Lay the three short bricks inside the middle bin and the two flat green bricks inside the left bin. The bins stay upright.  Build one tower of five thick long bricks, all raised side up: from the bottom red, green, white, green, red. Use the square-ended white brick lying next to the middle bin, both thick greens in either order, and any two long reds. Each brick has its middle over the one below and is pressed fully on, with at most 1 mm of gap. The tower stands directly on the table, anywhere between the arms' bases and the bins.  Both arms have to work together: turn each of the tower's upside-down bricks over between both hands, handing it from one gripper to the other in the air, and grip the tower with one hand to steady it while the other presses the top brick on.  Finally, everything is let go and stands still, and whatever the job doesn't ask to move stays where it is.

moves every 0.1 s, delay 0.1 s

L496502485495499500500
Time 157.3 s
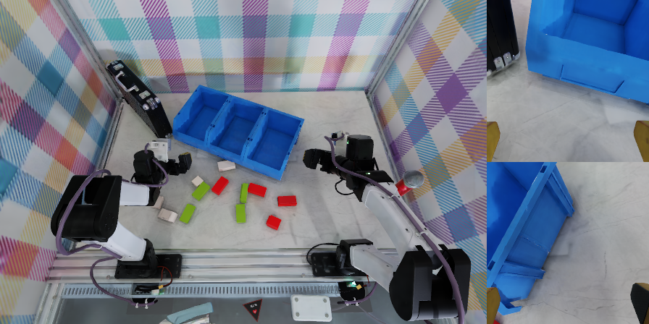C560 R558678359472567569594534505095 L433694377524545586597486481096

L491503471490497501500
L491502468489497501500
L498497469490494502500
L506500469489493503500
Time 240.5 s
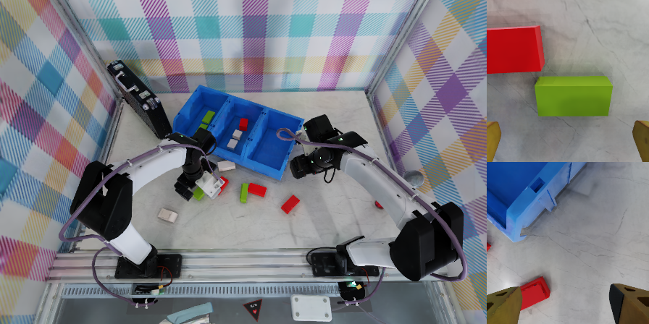C560 R546678348490595530594499534064 L457698342499600501440500420095

L499500497
L500500497
hold
hold
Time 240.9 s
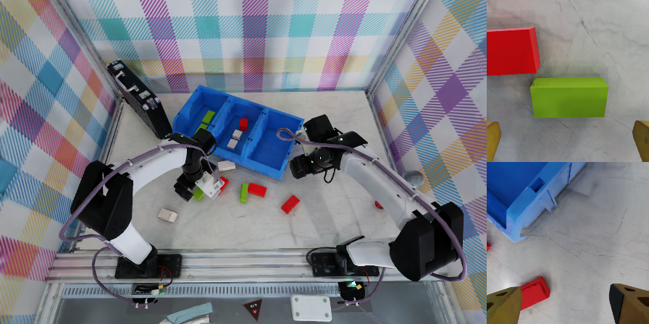C560 R546678348490595530594499534064 L456698341498600500440499420095

hold
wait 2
L503510502
L505522505501500498500
L504528504
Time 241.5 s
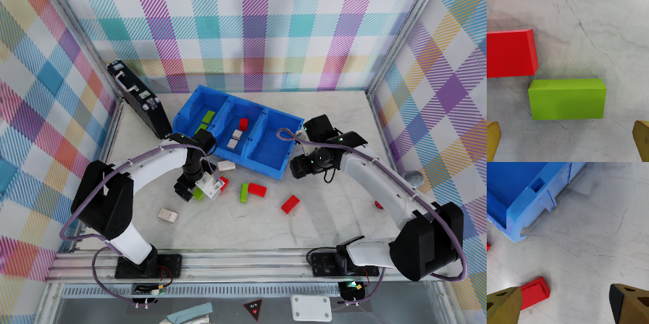C560 R546678348490595530594499534064 L456700340498600498440497420095

L504528506503500498500
L505520509505500497500
L506514510506499496500
L504508507505500497500
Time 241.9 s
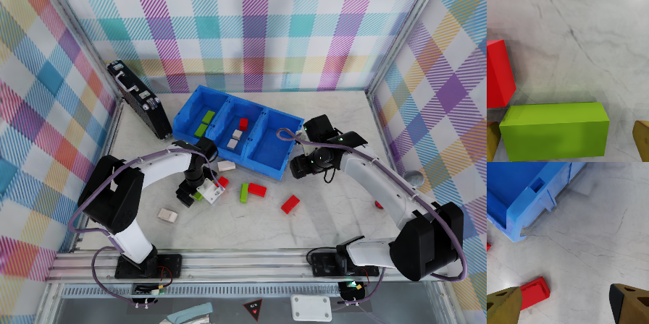C560 R546678348490595530594499534064 L456707339497600496440495420095

L503504505503500498500
L503501506503500498493
L503501506503500498493
L503501506503500498500
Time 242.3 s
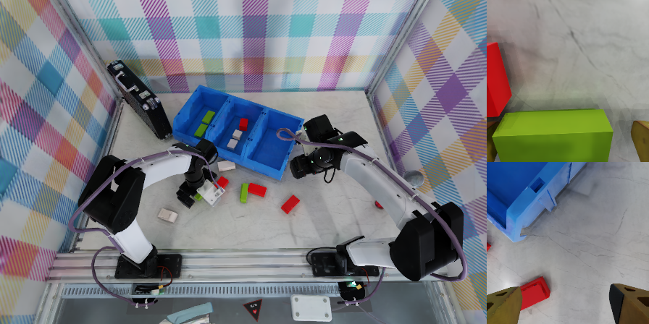C560 R546678348490595530594499534064 L456709339498600496440496420089

L504501506503500498500
L503501506503500498500
L503501506503500498500
L503501505502500499495
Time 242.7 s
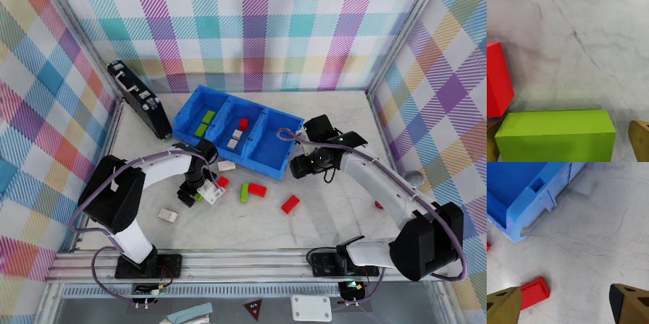C560 R546678348490595530594499534064 L456709339498600498440497420089

L502500504502500499495
L501500503
hold
hold
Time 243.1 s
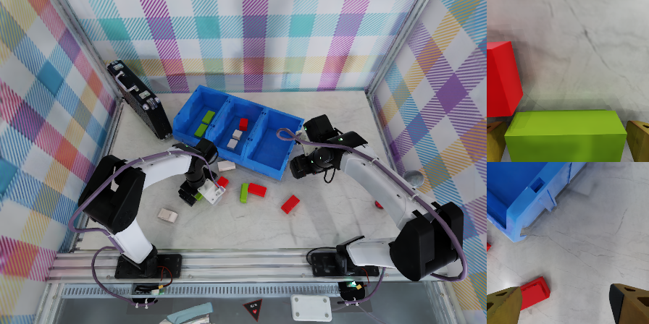C560 R546678348490595530594499534064 L457709341499600499440499420084

hold
L499500499500500500492
L499500499500500500492
L500500500500500500460
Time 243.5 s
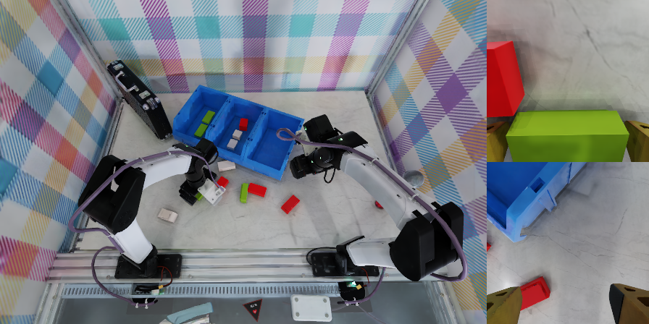C560 R546678348490595530594499534064 L456709340499600499440499420077

L501499501500500500460
R498500499500499502500 L499499498499500501460
R495500499499499503500 L497499495498500501460
R492499497499498508500 L501485496498499499460
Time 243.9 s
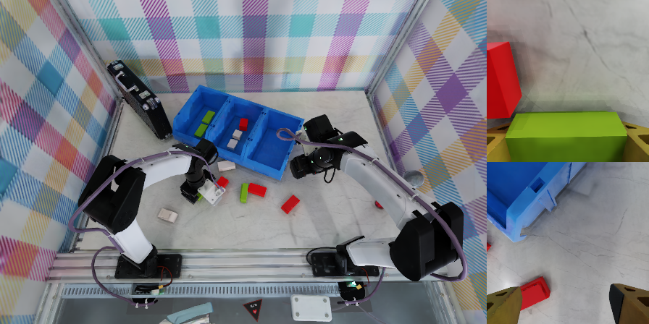C560 R546678348490595530594499534064 L456709340499600499440499420063

R488498495498498513500 L505470497498499496490
R486497493497498517500 L508459498498499494490
R484494492497498522500 L516450501498498486490
R482490492498498526500 L522449499497497480490
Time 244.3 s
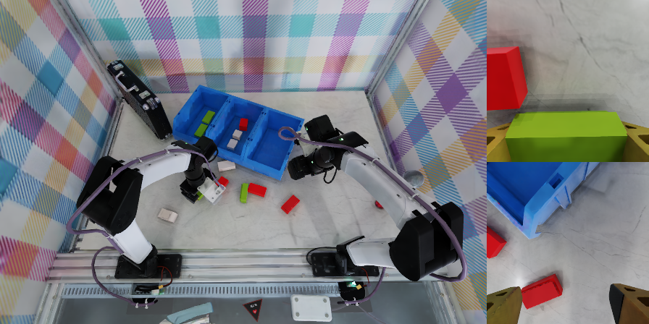C560 R543679346479595525593512534064 L459703340504600497440500420063

R478486493499498530500 L525456497495496475490
R475483495500498532500 L527462496494495473490
R474482496500498533500 L529465498494495471490
R474481497500498534500 L532463500495495470490
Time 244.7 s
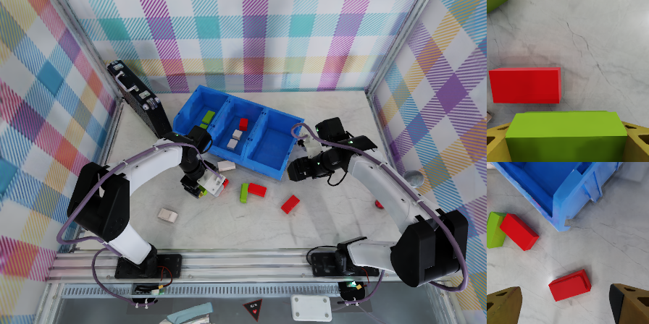C560 R539678342456588519587537532064 L465695339527596492445508417063

R474479498500498534500 L534461503496495469490
R474477498501499535500 L536459506497495468490
R475475500502499535505 L536460508498493467490
R476473500502499535505 L535461508497493467490
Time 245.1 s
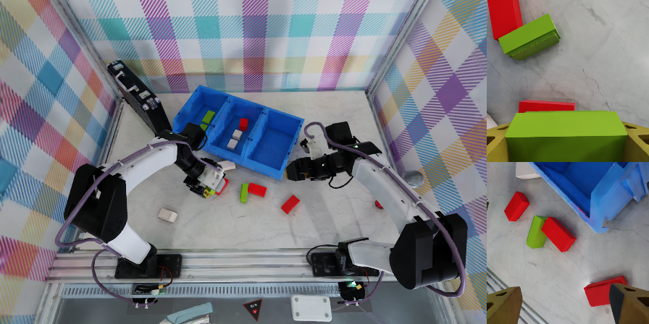C560 R533676340433573515574562528066 L473689339550585486451515414063

R478472502503499535500 L533461507497493467490
R479471502503499535500 L531462504496494468490
R480470501504498534500 L531460504496494468490
R481467502505498534500 L532457505496495468490
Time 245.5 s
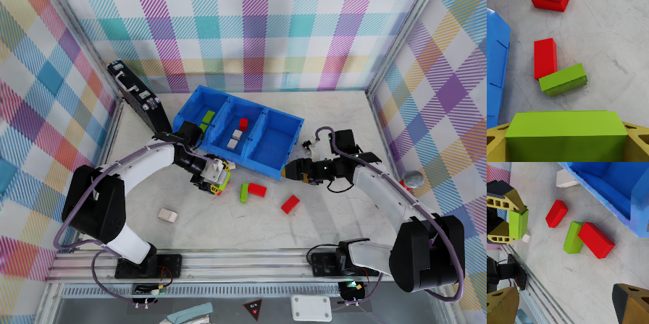C560 R527674339416552514554581523068 L482683339572568485461521410063

R480469498505497532500 L533456502497496469490
R480471493505495531500 L534457499497498469490
R481479490502495529500 L531459497497498471490
R482485487500495527500 L529459496497499472490
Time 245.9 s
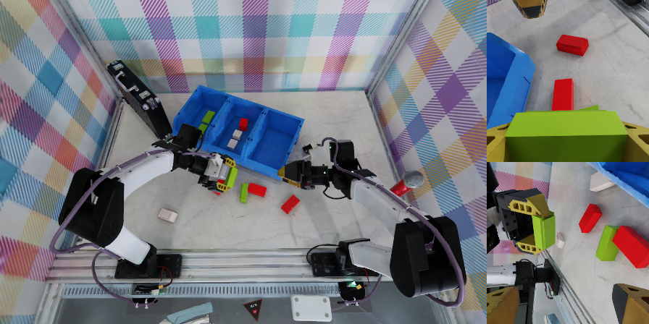C560 R522673337405529515531594517068 L489677339587548486472523407063

R481484489499496526505 L526464496496498473490
R479484492499498526505 L525467495495498474490
R478478495504498522500 L523468497496499476490
R478473496507498519500 L521466501499499478490
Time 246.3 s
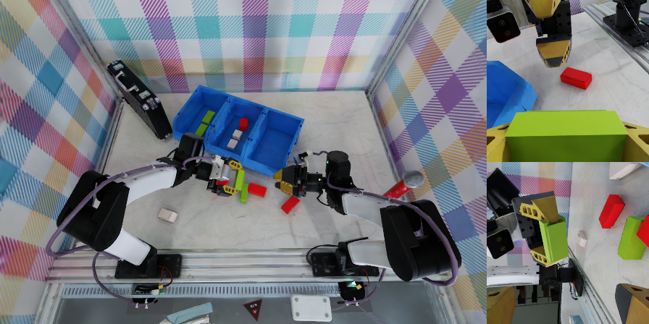C560 R517676335402514512515599507073 L496676335595529486480517404063

R480469498510499516500 L518467505501499481490
R484468501513501512500 L514474504500500485490
R490469504514503509500 L512478503500500487490
R496476505511504507500 L511479502500500488490
